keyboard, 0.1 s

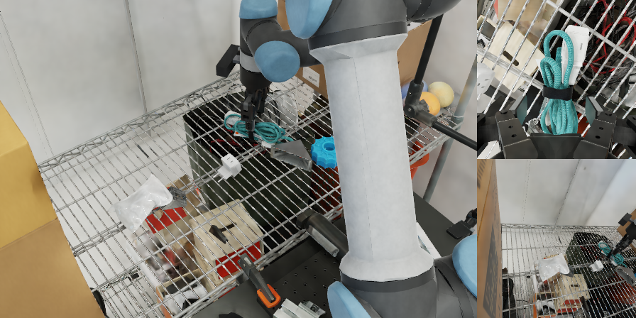R 37 818 941, 0 100 0, 36 0 93, 62. Camera 897, 0 72 70, 100 0 0

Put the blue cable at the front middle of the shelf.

> f6
